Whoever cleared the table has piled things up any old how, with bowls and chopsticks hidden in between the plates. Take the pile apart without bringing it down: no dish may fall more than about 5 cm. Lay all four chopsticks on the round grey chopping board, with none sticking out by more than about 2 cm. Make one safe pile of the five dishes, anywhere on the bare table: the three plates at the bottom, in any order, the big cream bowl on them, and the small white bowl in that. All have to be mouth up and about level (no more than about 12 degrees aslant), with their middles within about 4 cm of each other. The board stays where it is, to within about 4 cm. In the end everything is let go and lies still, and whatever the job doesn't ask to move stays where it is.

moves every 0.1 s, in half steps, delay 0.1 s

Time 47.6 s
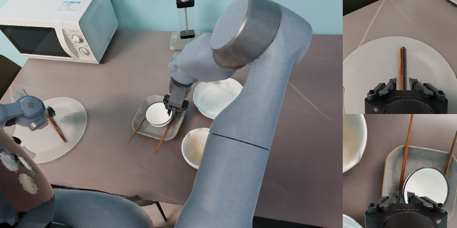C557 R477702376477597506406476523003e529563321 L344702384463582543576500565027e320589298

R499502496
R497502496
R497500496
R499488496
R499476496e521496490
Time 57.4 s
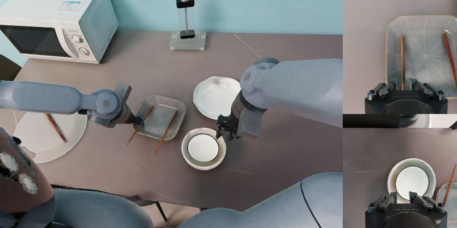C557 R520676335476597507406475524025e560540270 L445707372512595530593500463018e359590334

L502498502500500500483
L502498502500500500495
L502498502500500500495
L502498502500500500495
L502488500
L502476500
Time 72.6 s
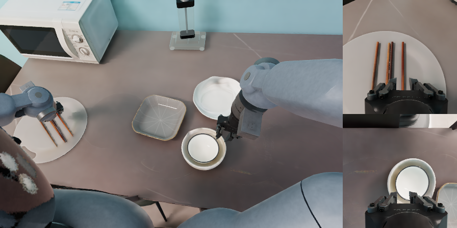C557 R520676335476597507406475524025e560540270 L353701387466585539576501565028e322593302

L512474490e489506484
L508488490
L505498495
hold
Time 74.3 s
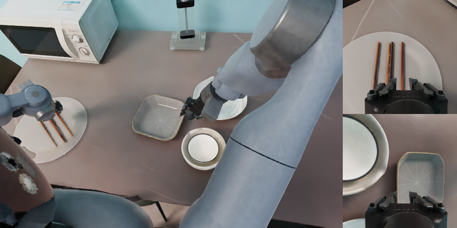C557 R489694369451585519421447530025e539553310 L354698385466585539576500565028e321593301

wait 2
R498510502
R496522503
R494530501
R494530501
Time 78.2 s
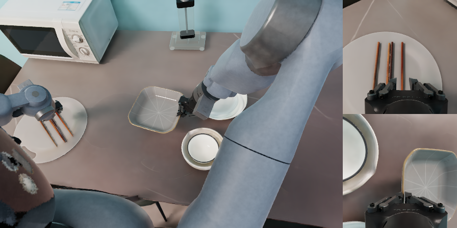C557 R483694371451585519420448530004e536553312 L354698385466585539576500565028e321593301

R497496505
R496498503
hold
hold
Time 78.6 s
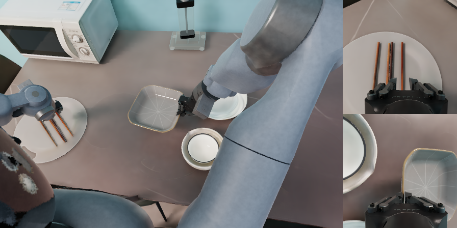C557 R483693371451585519421447530004e538553311 L354698385466585539576500565028e321593301

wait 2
R530496517502512500496e517500491
R609488551506544499496e558500463
R704488568506580497496e599502429
R752498541500596498496e615512407
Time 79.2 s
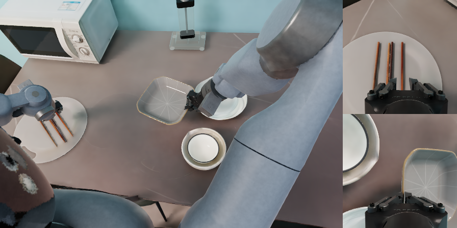C557 R504691381460584537434446552004e546554304 L354698385466585539576500565028e321593301

R723512495494588501496e601518408
R640516474493558503496e566516437
R547508481494520503496e525506473
R501498496
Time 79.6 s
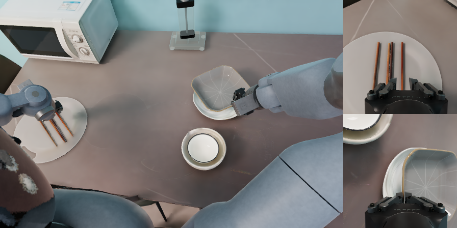C557 R536694379478585547464448577004e561556291 L354698385466585539576500565028e321593301

R496496501
hold
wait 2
R500512500
R500524500
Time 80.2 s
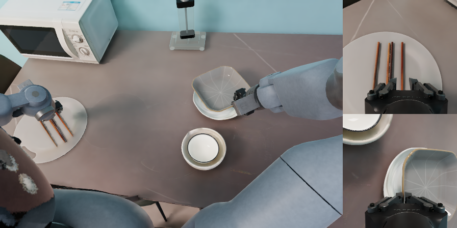C557 R536694380477585547463448577004e562557292 L354698385466585539576500565028e321593301

R500528500
R502528500
R500528502
R502528500
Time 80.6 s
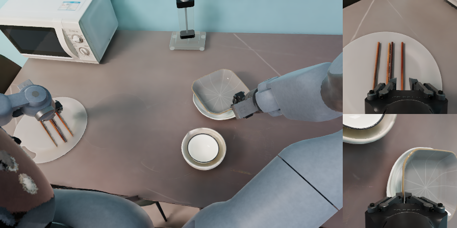C557 R536699379477585547463448577004e562560294 L354698385466585539576500565028e321593301

R500520502
R500514502
R500508502502498498514
R502504502500498498514
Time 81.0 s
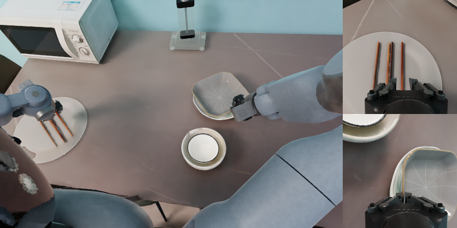C557 R536702380477585547462448577006e562562296 L354698385466585539576500565028e321593301

R502504500500500500511
R501506496
R502506491
R504504489
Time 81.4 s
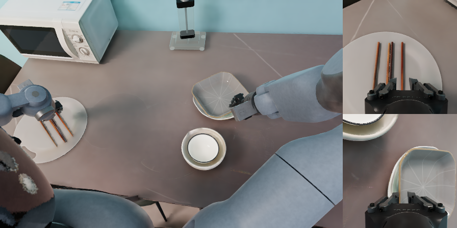C557 R535701381477585548462447576018e562561295 L354698385466585539576500565028e321593301

R507494484
R509482482
R507480480
R505480481
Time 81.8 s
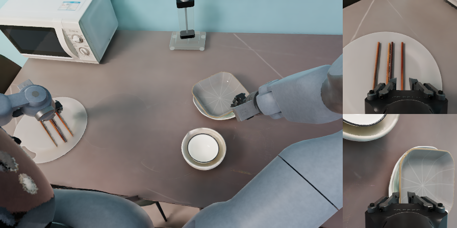C557 R537698379477585548462447576018e563559293 L354698385466585539576500565028e321593301

R506482479
R505480481498500500508
R505478483498500500508
R503478485498500500506
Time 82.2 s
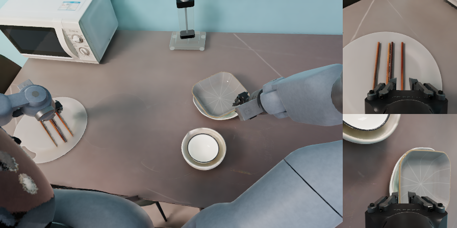C557 R538693376477585548462447576024e563556288 L354698385466585539576500565028e321593301

R502490489
R500500492
R500504492
R500504492
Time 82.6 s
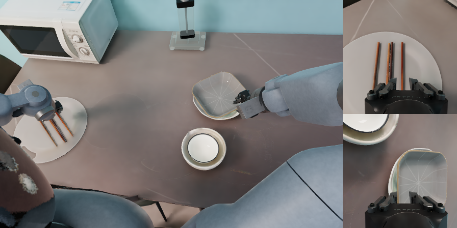C557 R538691376477585548462447576025e563554287 L354698385466585539576500565028e321593301

R500506492
R500506492
R499504494
R499504496
hold
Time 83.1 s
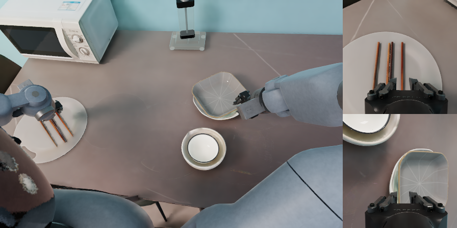C557 R538691375477585547462448576025e563554286 L354698385466585539576500565028e321593301

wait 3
R485498483495492497500e495490497
R449490432486474492500e482466489
R417476373479454484500e465436474
R417470328471444477500e454420460
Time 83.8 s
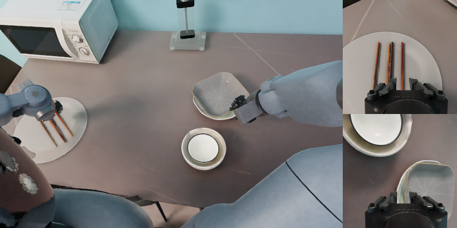C557 R530690361476591535446458573025e560548284 L354698385466585539576500565028e321593301

R439470312469444473500e450420452
R469472333475454474500e455432454
R487480388485470483500e469456465
R495490452493488493500e487482484
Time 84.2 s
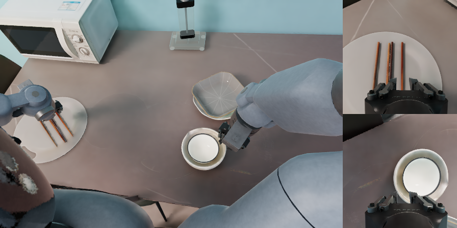C557 R522685329485598510419482556025e552536277 L354698385466585539576500565028e321593301

R499496492
hold
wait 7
R500512500502500500494
R500524500500500500494
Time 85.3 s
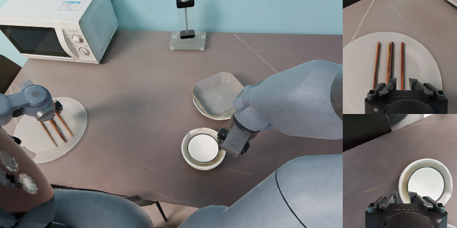C557 R523685328486599511418483555024e551535276 L354698385466585539576500565028e321593301

R497530494498500502495
R500530500
R500530500
R498530500
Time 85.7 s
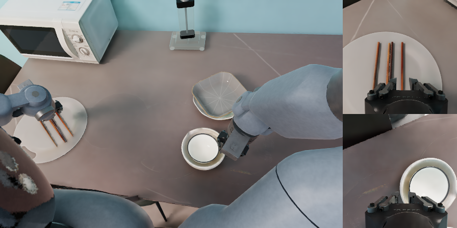C557 R522691328486598510418483555020e553538280 L354698385466585539576500565028e321593301

R498530500
R496530501
R496528501
R496530501
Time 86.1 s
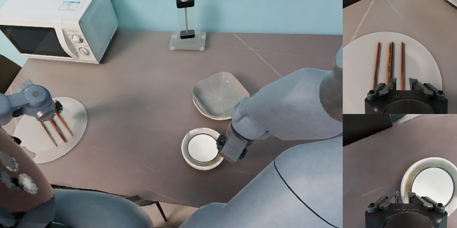C557 R522696328486598510418483555020e554542285 L354698385466585539576500565028e321593301

R496530503
R496530501
R496516501500500500481
R496506501500500500481
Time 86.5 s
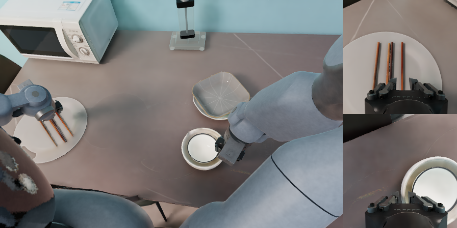C557 R521701328486598510418483555011e555545289 L354698385466585539576500565028e321593301

R498502502500500500490
R498502502500500500492
R498500500500500500492
R500500500500500500492
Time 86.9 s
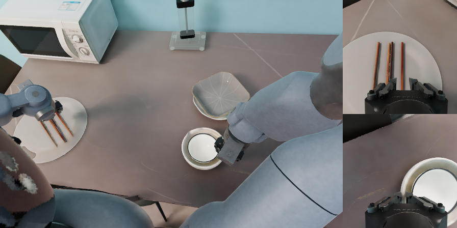C557 R521701329486599509418483555009e554545289 L354698385466585539576500565028e321593301

R500488500
R500476500
R496470503
R496470503
R498468500
